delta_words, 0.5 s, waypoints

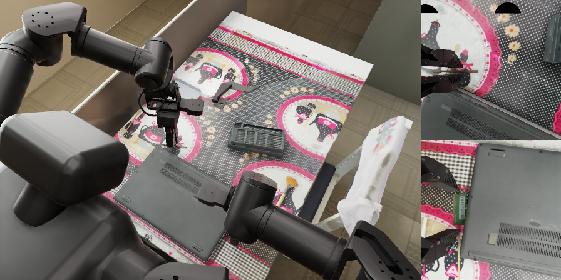R 92 920 263, 1 100 0, 39 -1 92, 80. L -132 912 557, -1 100 -8, -14 -8 -99, 14. Camera 933, 0 85 53, 100 0 0

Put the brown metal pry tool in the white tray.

R left 2 down 8 near 1 tipaway 0 close 40 L left 2 down 8 tipaway 0 close 14
